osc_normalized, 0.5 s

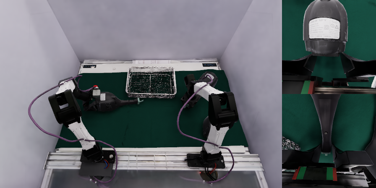R 351 -243 17, 18 -17 -97, -65 -76 1, 40. L 321 376 59, 11 -63 -77, -98 -18 0, 86. Camera -172 13 964, 54 6 -84, 5 -100 -4

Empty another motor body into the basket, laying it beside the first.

[-0.364, 0.082, 0.003, -0.001, -0.005, 0.129, 1.00, 0.000, 0.000, 0.000, 0.000, 0.000, 0.000, -0.99]
